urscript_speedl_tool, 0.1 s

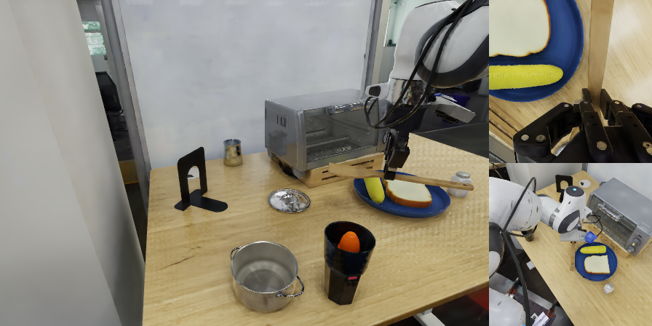R 337 290 553, -2 100 0, -33 -1 -94, 18. Camera 417, -1 42 91, 100 3 0

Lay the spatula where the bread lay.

speedl(in_tool([0.078, -0.116, -0.020, -0.01, -0.02, -0.18]), a=5)
rq_move(255)
